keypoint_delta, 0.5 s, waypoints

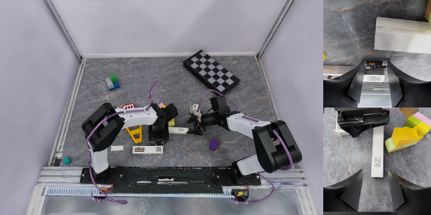R 105 881 383, -89 45 3, 4 2 100, 49. L -37 939 329, 0 100 3, 100 0 3, 43. Camera 953, -2 87 49, 100 3 0

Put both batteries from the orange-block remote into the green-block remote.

R500500500500500496500500505 L490476496504495512526502511
